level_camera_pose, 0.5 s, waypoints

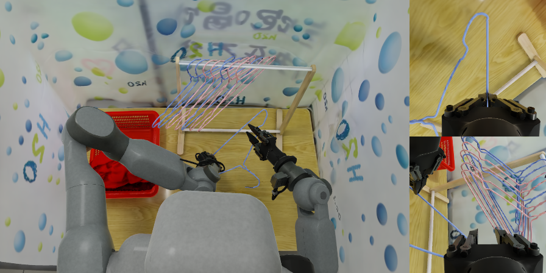R 151 1068 462, -50 34 79, 11 -89 45, 33. L 29 1211 418, 14 82 55, -71 -30 63, 4. Camera 1352, 0 93 38, 100 0 0
R538767366450534579511411545033 L507803355514582555429470563004

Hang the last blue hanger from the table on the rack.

R537781356456548576495414552034 L513799362518574564439457567000
